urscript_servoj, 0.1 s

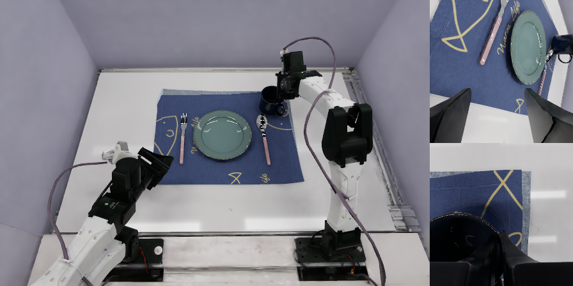R joints 10 131 109 -29 7 7, 560 -221 70, 63 -1 -78, 0 -100 1, 7. L joints -19 36 14 -7 -5 -61, 242 207 110, 84 -19 -50, 30 -59 75, 66. Camera -110 45 858, 50 0 -87, -1 -100 0
servoj([0.1717, 2.2840, 1.8973, -0.5024, 0.1200, 0.1213]) # right
rq_move(237) # right
servoj([-0.3249, 0.6251, 0.2525, -0.1220, -0.0903, -1.0603]) # left
rq_move(77) # left

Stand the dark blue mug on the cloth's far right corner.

servoj([0.1686, 2.2862, 1.8773, -0.4779, 0.1130, 0.1100]) # right
rq_move(255) # right
servoj([-0.3254, 0.6259, 0.2603, -0.1182, -0.0940, -1.0619]) # left
